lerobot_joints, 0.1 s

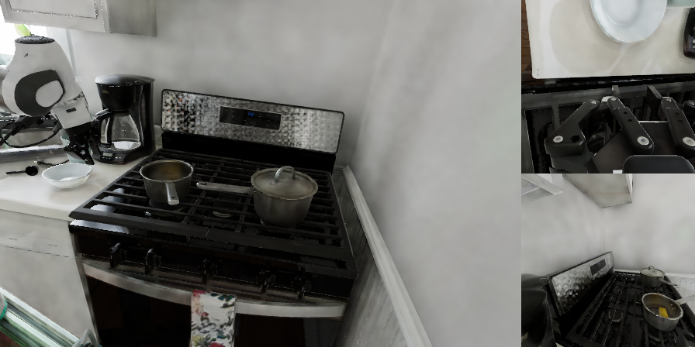R joints 19 -18 1 -167 4 172 86, 409 150 130, 35 17 -92, 86 33 39, 39. Camera -107 -603 480, 85 34 -41, 41 -91 10
{"j1.pos": 18.8, "j2.pos": -17.8, "j3.pos": 1.2, "j4.pos": -166.8, "j5.pos": 3.8, "j6.pos": 171.6, "j7.pos": 86.0, "grip.pos": 45}

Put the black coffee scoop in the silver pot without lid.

{"j1.pos": 11.6, "j2.pos": -14.0, "j3.pos": 14.3, "j4.pos": -167.2, "j5.pos": 0.2, "j6.pos": 177.9, "j7.pos": 95.8, "grip.pos": 45}
